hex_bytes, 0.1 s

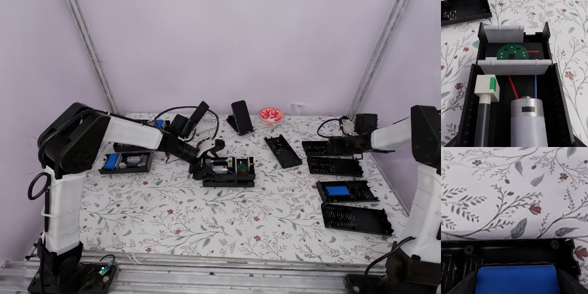R 468 615 685, 1 69 73, 100 0 -1, 73. L -23 581 537, 80 60 -2, -3 0 -100, 84. Camera 643, -1 67 74, 100 1 0

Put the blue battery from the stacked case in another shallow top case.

80080080080080080016381A7F47FA80B82081A000
